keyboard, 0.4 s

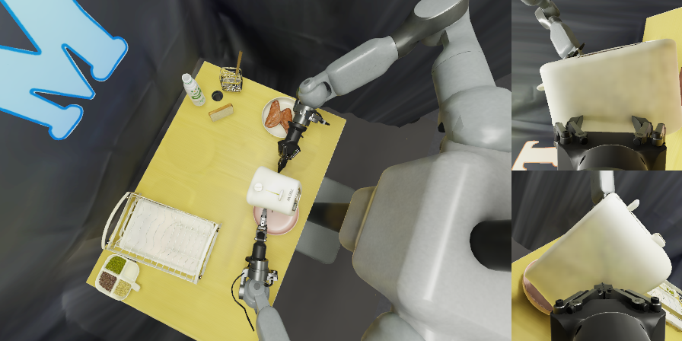R 88 755 109, -35 36 -86, -83 -55 11, 0. L 34 764 -35, 15 3 99, 8 100 -4, 80. Camera 953, 0 99 15, 100 0 0

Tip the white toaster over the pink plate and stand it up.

R> a10 r1 w14 k1 e1 l6 L> a6 r2 w13 k3 q2 l9 x1
